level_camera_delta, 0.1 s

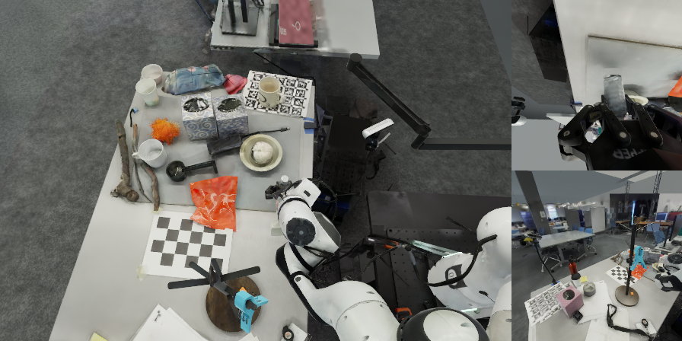R 102 996 456, -2 72 69, -100 3 -6, 38. Camera 1085, 1 89 46, 100 -1 0

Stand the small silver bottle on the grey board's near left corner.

R495515498503504503462
